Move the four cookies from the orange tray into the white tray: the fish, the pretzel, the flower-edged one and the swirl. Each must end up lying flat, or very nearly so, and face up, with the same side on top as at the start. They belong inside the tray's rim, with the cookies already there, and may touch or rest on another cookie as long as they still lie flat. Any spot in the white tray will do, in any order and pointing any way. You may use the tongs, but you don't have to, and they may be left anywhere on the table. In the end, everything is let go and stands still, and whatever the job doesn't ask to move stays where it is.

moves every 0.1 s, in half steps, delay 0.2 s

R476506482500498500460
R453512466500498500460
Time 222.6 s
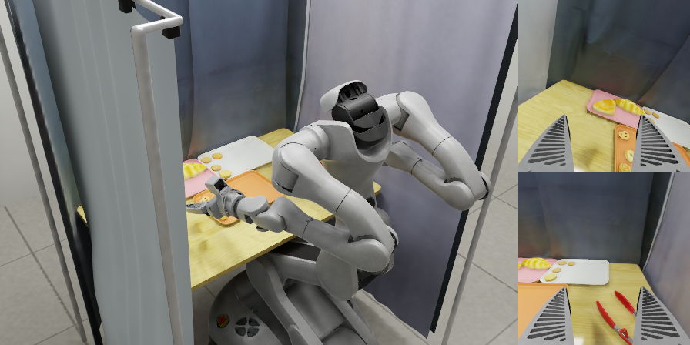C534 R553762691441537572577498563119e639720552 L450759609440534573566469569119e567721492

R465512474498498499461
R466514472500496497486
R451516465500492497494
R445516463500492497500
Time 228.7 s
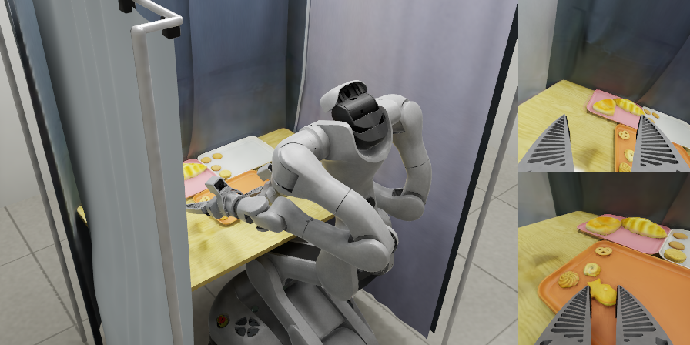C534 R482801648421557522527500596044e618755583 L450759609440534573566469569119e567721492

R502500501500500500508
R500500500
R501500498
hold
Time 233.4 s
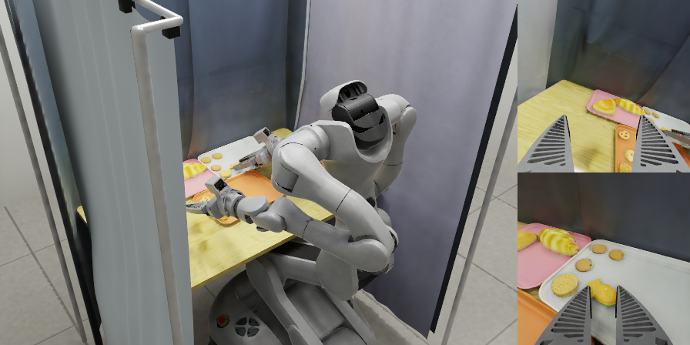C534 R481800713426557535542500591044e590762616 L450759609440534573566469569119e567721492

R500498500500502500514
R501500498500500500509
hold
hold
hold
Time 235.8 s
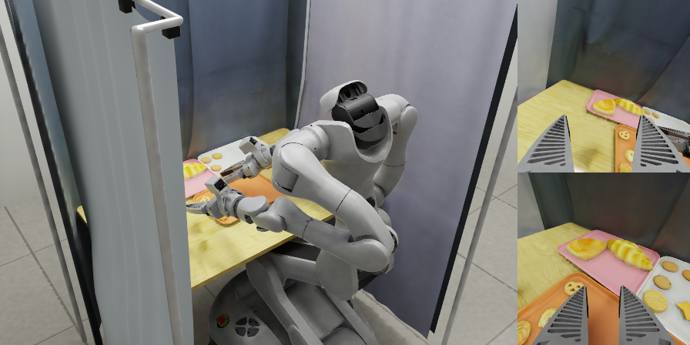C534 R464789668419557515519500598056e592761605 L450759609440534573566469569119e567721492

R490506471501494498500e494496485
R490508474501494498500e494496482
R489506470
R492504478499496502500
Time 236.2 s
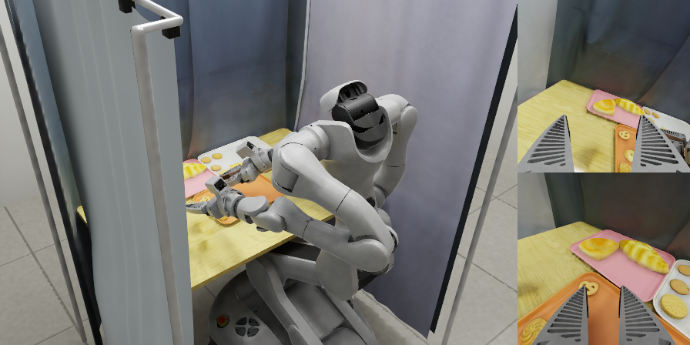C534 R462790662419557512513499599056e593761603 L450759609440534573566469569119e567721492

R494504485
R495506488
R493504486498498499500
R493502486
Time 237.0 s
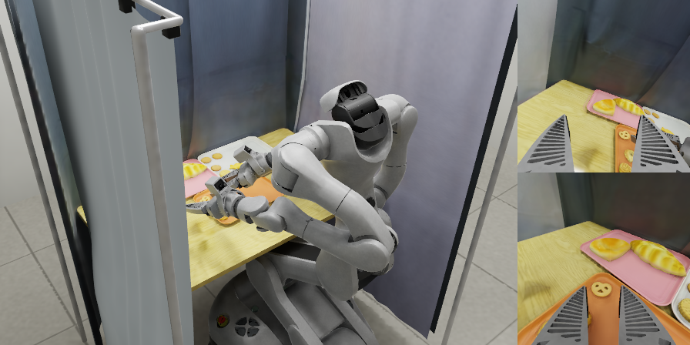C534 R460791656418557509510500599056e592761601 L450759609440534573566469569119e567721492

R498502499
hold
hold
hold
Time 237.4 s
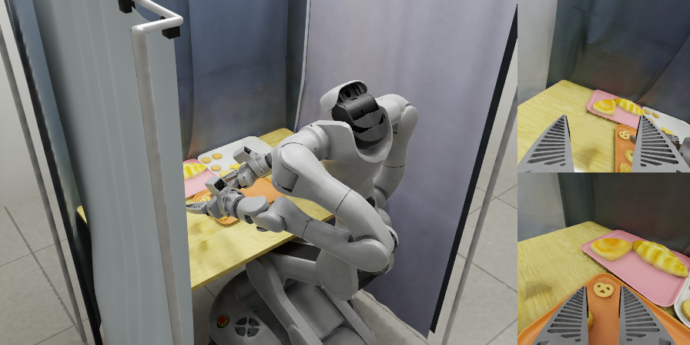C534 R460791656418557509510500599056e591760600 L450759609440534573566469569119e567721492

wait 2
R479510501500498500500
R462516502
R466510506
R475510505
R478514505
R479514503
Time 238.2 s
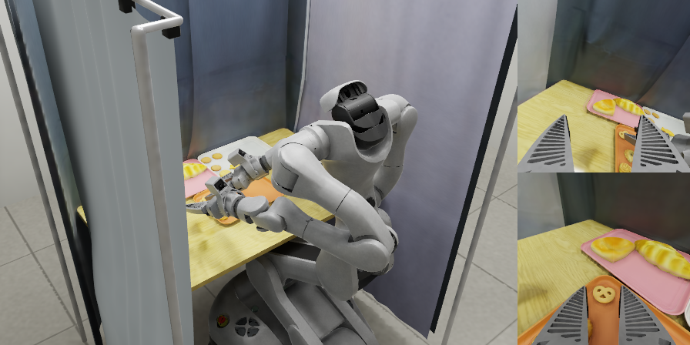C534 R454795656418557508509500600056e588760600 L450759609440534573566469569119e567721492

R485508503
R492508504
R496510502
R497510500
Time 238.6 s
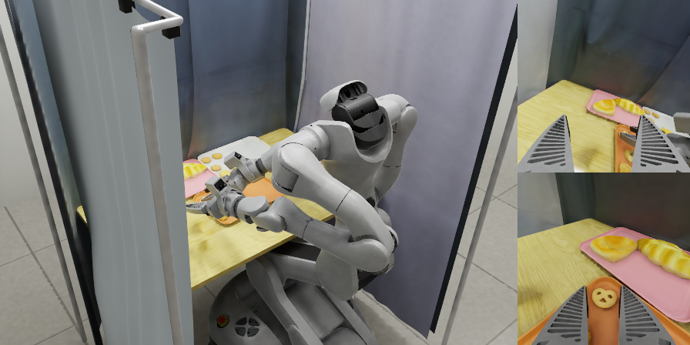C534 R451797656418557508509500600056e586759600 L450759609440534573566469569119e567721492

R500512500
R500512500e505504509
R500512500e507504511
R502512501
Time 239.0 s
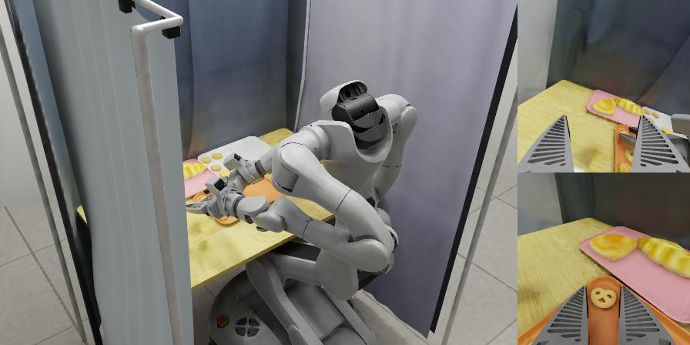C534 R451799656418557508510500600056e586759600 L450759609440534573566469569119e567721492

R500506500501500498495
R500502500500500500495
R500500500500500500495
R500500500500500500495
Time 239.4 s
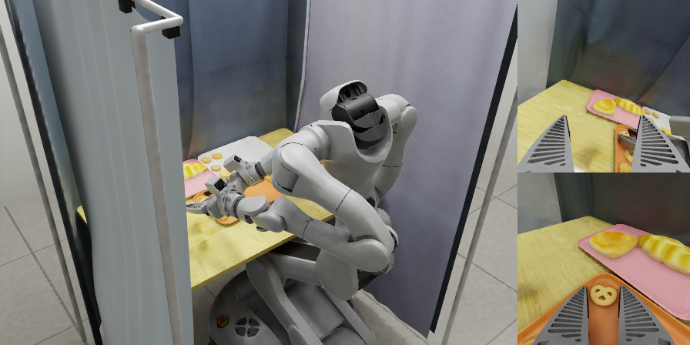C534 R451801656418557508510500600051e587760601 L450759609440534573566469569119e567721492

R502500501500500500495
R502500501500500500495
R500500500500500500495
R499500502500500500495
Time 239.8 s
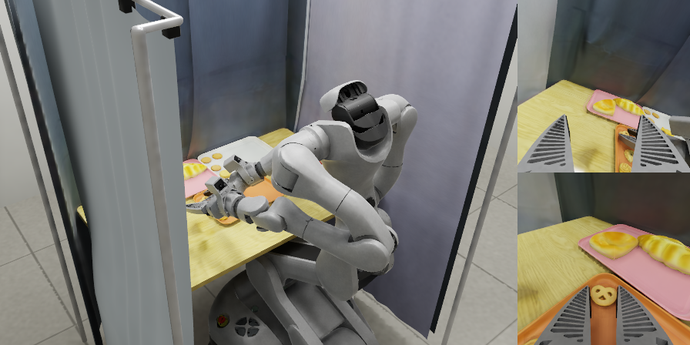C534 R451801656418557508509500600044e587760601 L450759609440534573566469569119e567721492

R500500503500500500495
R500500503500500500495
R500500500500500500508
hold
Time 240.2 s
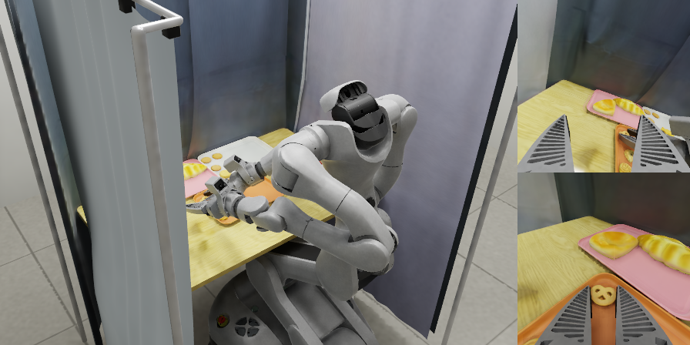C534 R451801656418557508509500600043e587760601 L450759609440534573566469569119e567721492

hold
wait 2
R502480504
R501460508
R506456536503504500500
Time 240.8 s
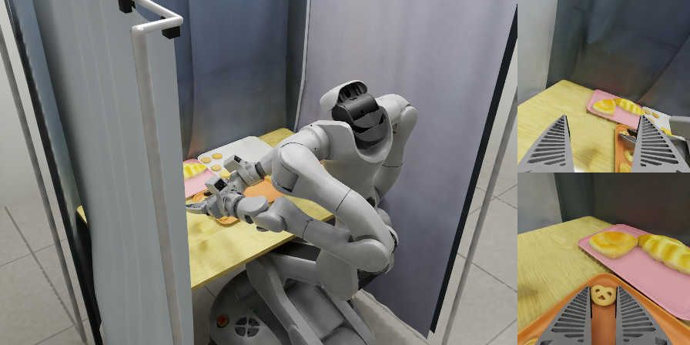C534 R451800657418557507510501600043e587760602 L450759609440534573566469569119e567721492

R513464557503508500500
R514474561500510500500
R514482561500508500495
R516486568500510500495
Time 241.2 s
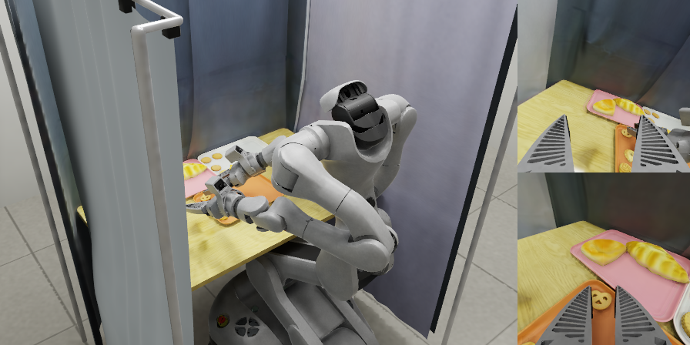C534 R453793665419557511514500599040e585760606 L450759609440534573566469569119e567721492

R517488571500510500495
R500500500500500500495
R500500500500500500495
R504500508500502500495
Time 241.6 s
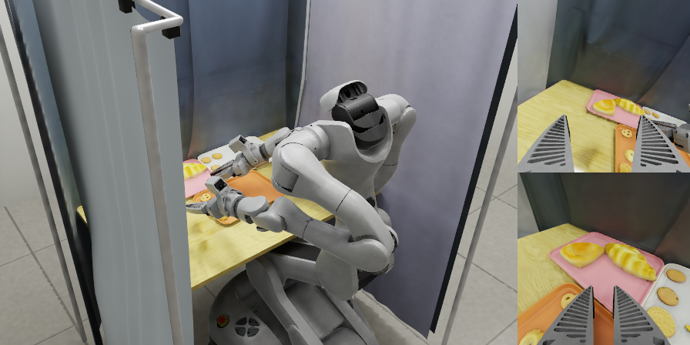C534 R455791676419557515519500598031e583760609 L450759609440534573566469569119e567721492

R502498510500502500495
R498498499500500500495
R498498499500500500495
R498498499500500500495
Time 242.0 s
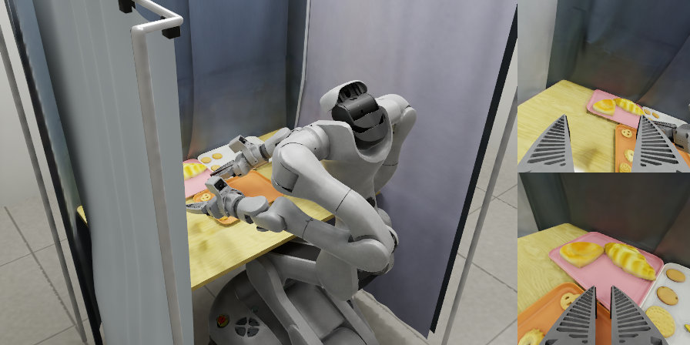C534 R456791677420557516520500598023e583760609 L450759609440534573566469569119e567721492

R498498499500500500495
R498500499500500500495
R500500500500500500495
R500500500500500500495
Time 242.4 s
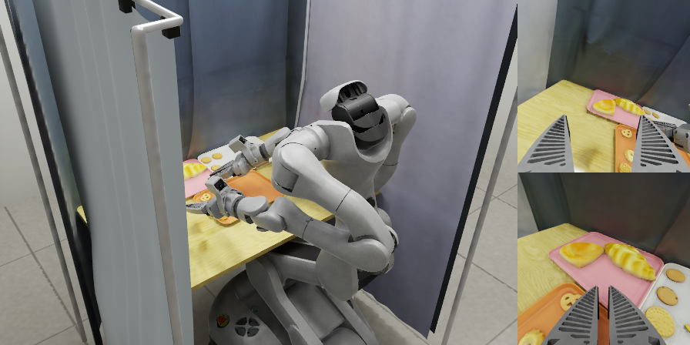C534 R456791676420557516520500598014e583760609 L450759609440534573566469569119e567721492

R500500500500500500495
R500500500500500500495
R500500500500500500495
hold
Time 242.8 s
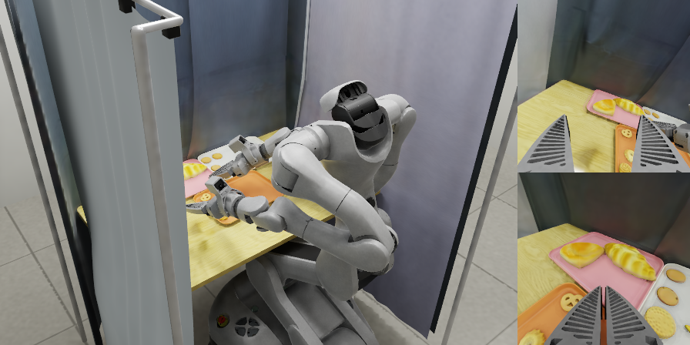C534 R456791676420557516520500598000e583760609 L450759609440534573566469569119e567721492

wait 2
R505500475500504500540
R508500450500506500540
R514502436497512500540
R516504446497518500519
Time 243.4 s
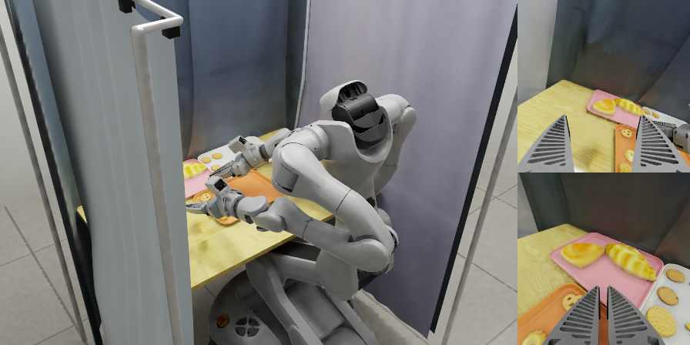C534 R456790672420557518522499598035e584759604 L450759609440534573566469569119e567721492

R510506466497510500509e513492453 Le500500500
R509506471497508500500
R506504484500506500500e511498483 Le500500500
R505504478498506499500
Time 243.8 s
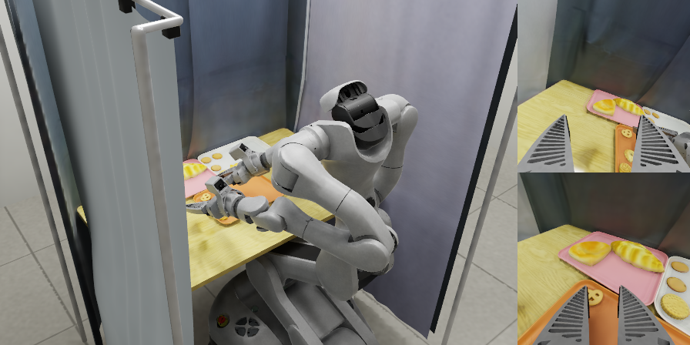C534 R458790665422557525530500595052e586758594 L450759609440534573566469569119e567721492

R506504489e509500495 Le500500500
R504502493e511504506 Le500500500
Re511508515 Le500500500
R502500491502504501500
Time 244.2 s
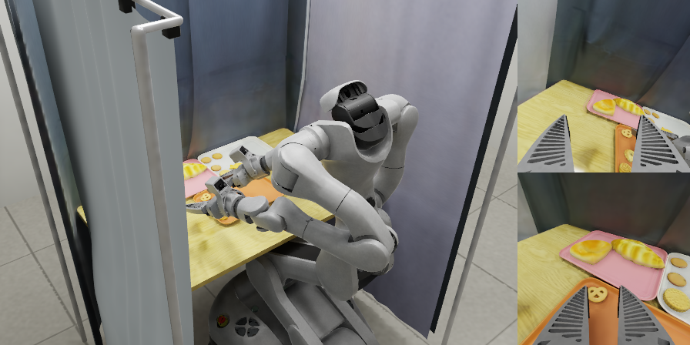C534 R458791662423557527533500595052e588757591 L450759609440534573566469569119e567721492

R502500491e509498489 Le500500500
R502502491e509502502 Le500500500
R503500490498504499500
R504500493e504500495 Le500500500
